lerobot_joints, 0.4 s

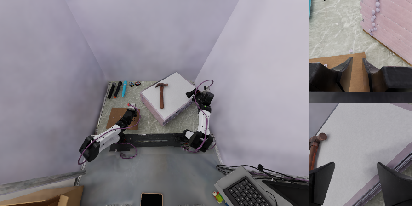R joints -24 62 51 -12 -31 21, 341 -351 252, 93 15 -33, -4 -85 -52, 87. L joints -37 48 13 17 -24 -8, 267 182 114, 94 -20 -29, -21 -98 1, 20. Camera -170 18 977, 51 -3 -86, -2 -100 3
{"right_j1.pos": -24.4, "right_j2.pos": 62.2, "right_j3.pos": 51.3, "right_j4.pos": -12.2, "right_j5.pos": -31.2, "right_j6.pos": 20.9, "right_grip.pos": 100, "left_j1.pos": -37.1, "left_j2.pos": 48.3, "left_j3.pos": 12.8, "left_j4.pos": 16.7, "left_j5.pos": -24.1, "left_j6.pos": -8.1, "left_grip.pos": 23}

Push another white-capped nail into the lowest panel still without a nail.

{"right_j1.pos": -24.4, "right_j2.pos": 62.2, "right_j3.pos": 51.3, "right_j4.pos": -12.2, "right_j5.pos": -31.2, "right_j6.pos": 20.9, "right_grip.pos": 100, "left_j1.pos": -57.9, "left_j2.pos": 49.4, "left_j3.pos": 8.4, "left_j4.pos": 6.4, "left_j5.pos": -66.8, "left_j6.pos": -37.7, "left_grip.pos": 22}
